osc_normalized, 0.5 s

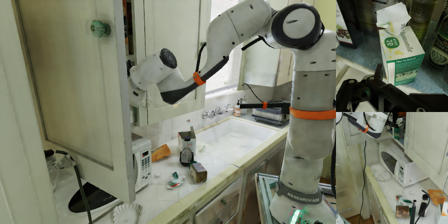R 725 81 484, 85 -8 -52, -9 -100 0, 83. Camera 251 682 684, 30 -91 -30, -95 -31 0

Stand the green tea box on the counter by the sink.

[0.005, 0.017, -0.145, -0.003, 0.063, 0.096, -0.99]
